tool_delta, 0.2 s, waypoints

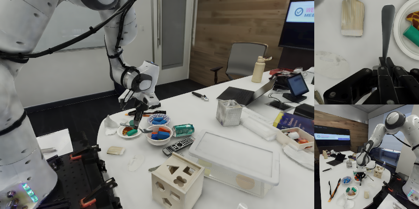R -115 531 805, -27 96 -4, 13 8 99, 7. Camera 646, 0 45 89, 100 1 0

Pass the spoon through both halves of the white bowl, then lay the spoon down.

R510475552490475528494
